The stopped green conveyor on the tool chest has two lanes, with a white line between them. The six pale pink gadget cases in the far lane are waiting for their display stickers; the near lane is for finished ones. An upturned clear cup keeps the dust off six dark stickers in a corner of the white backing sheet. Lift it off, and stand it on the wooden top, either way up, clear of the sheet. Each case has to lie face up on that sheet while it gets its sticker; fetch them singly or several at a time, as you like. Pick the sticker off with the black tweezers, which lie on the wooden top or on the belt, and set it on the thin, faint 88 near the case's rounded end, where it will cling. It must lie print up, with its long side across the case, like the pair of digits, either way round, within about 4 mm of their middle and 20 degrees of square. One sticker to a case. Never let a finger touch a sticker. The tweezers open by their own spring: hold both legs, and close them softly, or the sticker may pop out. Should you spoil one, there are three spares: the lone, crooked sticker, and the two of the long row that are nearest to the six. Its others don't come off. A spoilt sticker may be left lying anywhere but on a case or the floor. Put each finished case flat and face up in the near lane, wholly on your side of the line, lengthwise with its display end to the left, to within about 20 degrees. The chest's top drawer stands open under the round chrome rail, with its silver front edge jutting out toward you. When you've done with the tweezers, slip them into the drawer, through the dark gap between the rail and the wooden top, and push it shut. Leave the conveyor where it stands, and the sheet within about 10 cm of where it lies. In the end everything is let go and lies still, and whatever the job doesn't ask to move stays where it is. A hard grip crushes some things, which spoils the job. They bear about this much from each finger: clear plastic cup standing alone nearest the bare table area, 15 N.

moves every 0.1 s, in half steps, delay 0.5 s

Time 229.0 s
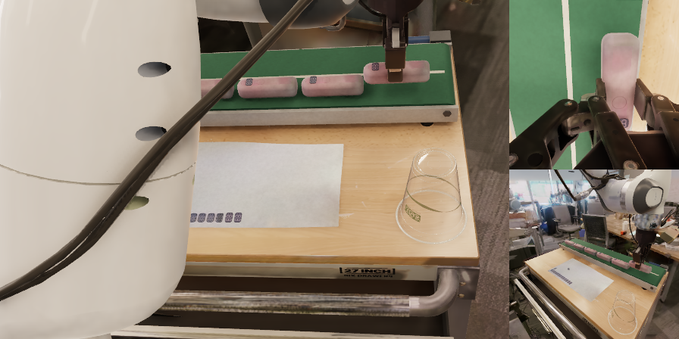C545 R531654438500600500486500401030e487539339

R502518504
R502518504
R503514502
R503508502500500500514
R503504502500502500511
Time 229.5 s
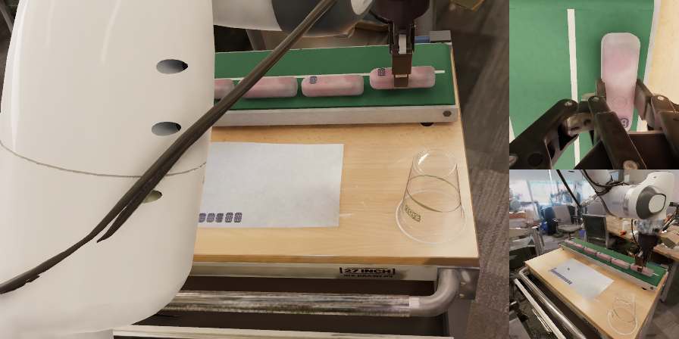C545 R533659439500600500486500401030e488542341

R503504502500502500511
R502504504498500499506
R501504503
R501504503
hold
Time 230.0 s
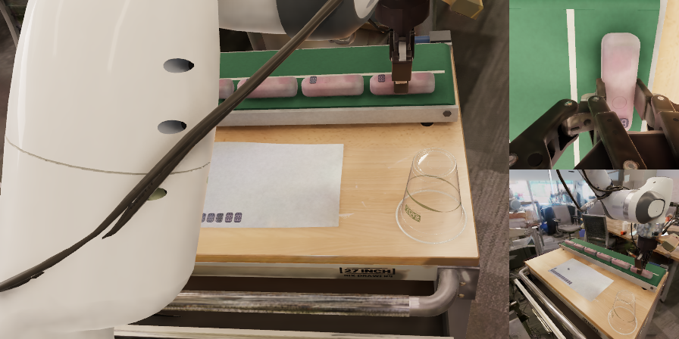C545 R533661439499600500485500401035e489543342

hold
hold
hold
hold
hold
